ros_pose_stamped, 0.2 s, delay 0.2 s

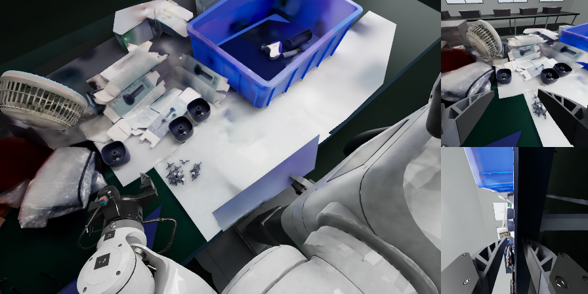R 90 -116 5, 98 21 0, 0 1 -100, 27. L 356 317 220, 79 -19 -59, -24 -97 -1, 90. Camera 108 203 746, 31 -25 -92, -63 -78 0
right_pose: {position: {x: 0.0901, y: -0.1160, z: 0.0049}, orientation: {x: -0.548, y: 0.448, z: -0.443, w: 0.550}}
right_gripper: {position: 0.0272}
left_pose: {position: {x: 0.3559, y: 0.3172, z: 0.2205}, orientation: {x: 0.884, y: -0.110, z: 0.452, w: 0.049}}
left_gripper: {position: 0.0898}

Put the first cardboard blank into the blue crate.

right_pose: {position: {x: 0.0922, y: -0.1165, z: 0.0053}, orientation: {x: -0.548, y: 0.445, z: -0.445, w: 0.550}}
right_gripper: {position: 0.0000}
